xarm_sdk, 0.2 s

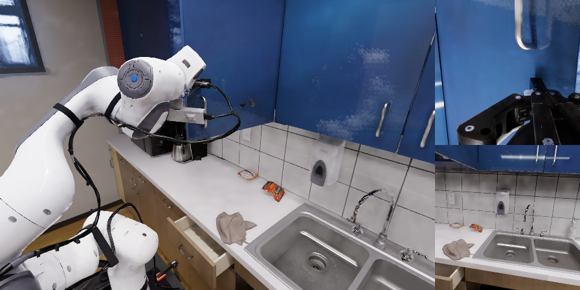R 316 0 955, 83 55 -14, -55 83 0, 0. Camera -136 -599 1048, 62 69 -38, 75 -67 0
arm.set_servo_cartesian([315.5, -0.2, 954.9, -178.8, 82.0, -145.3])
arm.set_gripper_position(0)

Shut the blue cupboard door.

arm.set_servo_cartesian([328.7, 43.7, 948.3, -180.9, 81.1, -151.4])
